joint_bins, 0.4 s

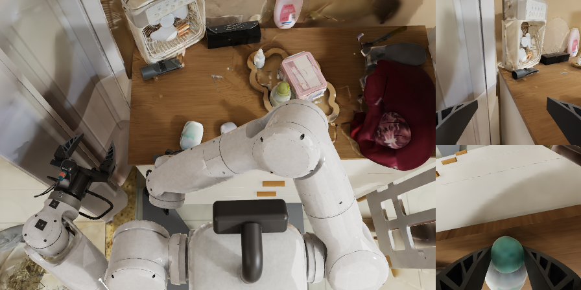R joints 43 -113 -26 -104 33 35 53, 288 133 27, 48 -8 -87, 21 98 2, 35. L joints 120 -88 -155 -138 -18 39 -68, 295 359 117, 93 -27 -26, -28 -96 2, 90. Camera -16 60 1083, 29 -1 -96, -2 -100 1

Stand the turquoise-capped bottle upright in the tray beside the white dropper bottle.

131 157 137 129 134 125 144 0 128 128 128 128 128 128 128 255
